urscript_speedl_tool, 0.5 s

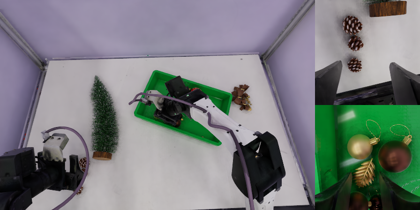R 41 729 277, -46 87 15, 29 0 96, 39. L -281 631 44, 20 86 47, 98 -16 -12, 71. Camera 758, 0 91 41, 100 0 0

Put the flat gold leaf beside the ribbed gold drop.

speedl(in_tool([0.001, 0.001, -0.001, 0.00, 0.00, 0.00]), a=5) # right
rq_move(142) # right
speedl(in_tool([0.025, 0.003, 0.009, 0.01, -0.08, -0.07]), a=5) # left
rq_move(1) # left
